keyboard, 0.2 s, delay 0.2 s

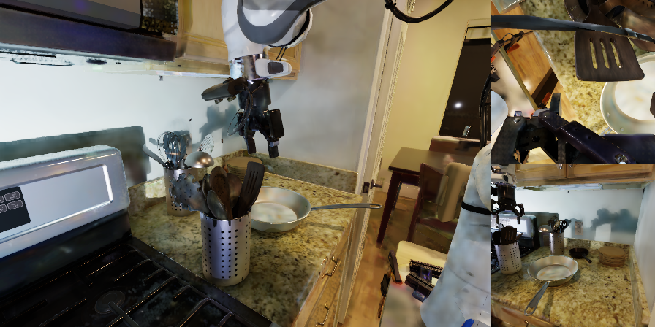R 44 161 554, 18 98 -6, -50 14 85, 88. Camera 452, 1 31 95, 100 -2 0

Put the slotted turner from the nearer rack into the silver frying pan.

> a1 f8 s2 x1
